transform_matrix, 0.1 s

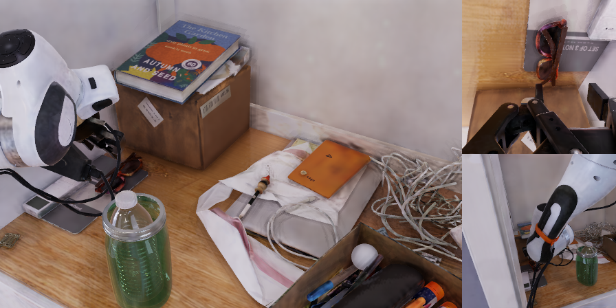R 734 324 102, 54 13 -83, -9 99 10, 52. Camera 102 -284 666, 73 39 -57, 47 -88 0
matrix: -0.836 -0.090 0.542 0.734 -0.020 0.991 0.134 0.324 -0.549 0.101 -0.830 0.102; gripper: 0.052

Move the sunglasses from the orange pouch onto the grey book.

matrix: -0.852 -0.094 0.516 0.717 -0.035 0.992 0.123 0.313 -0.523 0.086 -0.848 0.118; gripper: 0.051
